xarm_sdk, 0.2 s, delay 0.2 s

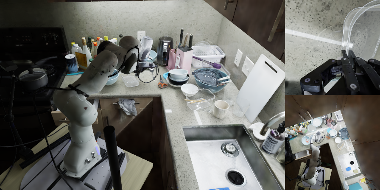R 754 86 51, 0 28 -96, -74 65 19, 10. Camera -475 -581 919, 71 35 -61, 45 -89 0
arm.set_servo_cartesian([754.0, 86.0, 51.1, 168.9, 11.8, -133.4])
arm.set_gripper_position(97)

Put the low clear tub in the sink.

arm.set_servo_cartesian([756.7, 83.3, 62.4, 170.0, 11.7, -133.2])
arm.set_gripper_position(5)
